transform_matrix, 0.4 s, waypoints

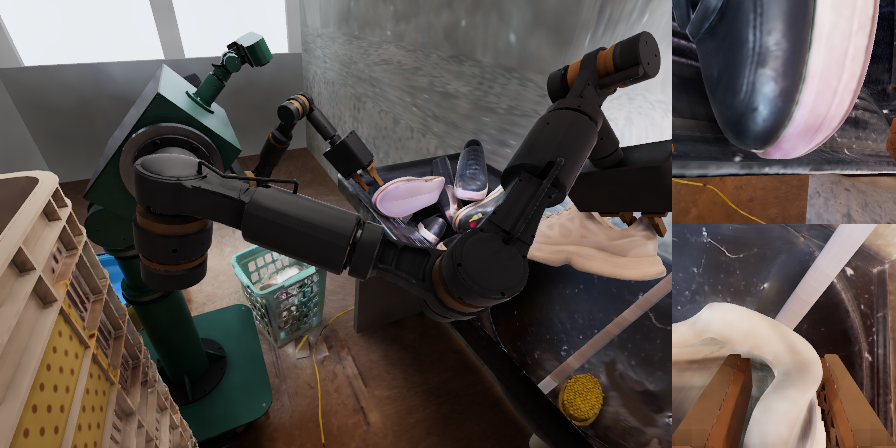R 676 -599 204, 58 -38 -72, 6 -86 50, 21. L 460 -91 80, 52 -45 -73, 10 -81 57, 72. Camera 65 -802 499, 31 76 -57, 93 -38 0
right matrix: 0.814 0.059 0.577 0.676 0.331 -0.865 -0.378 -0.599 0.477 0.499 -0.723 0.204; gripper: 0.021
left matrix: 0.849 0.098 0.520 0.460 0.370 -0.813 -0.450 -0.091 0.378 0.574 -0.726 0.080; gripper: 0.072

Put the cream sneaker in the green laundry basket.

right matrix: 0.735 -0.280 0.618 0.668 0.113 -0.848 -0.518 -0.702 0.669 0.450 -0.591 0.206; gripper: 0.000
left matrix: 0.898 -0.209 0.387 0.405 0.170 -0.646 -0.744 -0.070 0.406 0.734 -0.545 0.087
